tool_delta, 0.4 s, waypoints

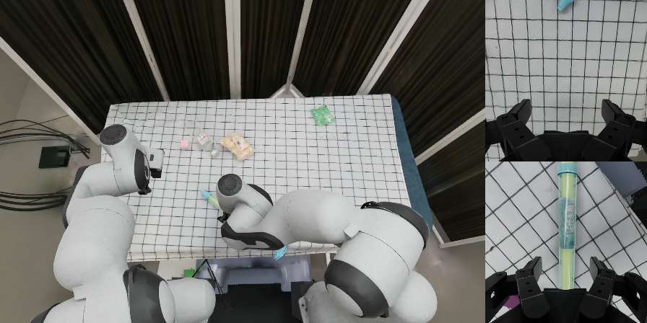R -35 1082 256, 0 100 0, -62 0 -79, 60. L -329 965 349, 0 100 0, -2 0 -100, 85. Camera 1166, 0 92 40, 100 0 0

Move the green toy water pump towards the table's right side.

R502501555500500500500 L500500500500500500500
